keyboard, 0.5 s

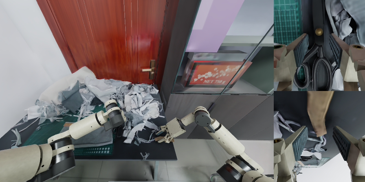R 155 643 290, -58 81 -6, 10 0 -99, 41. L -124 639 414, 1 95 31, 100 0 -2, 34. Base. Camera 675, 0 63 78, 100 -1 0

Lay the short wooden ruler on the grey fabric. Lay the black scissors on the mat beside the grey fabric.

R> d1 f4 s1 L> d1 f4
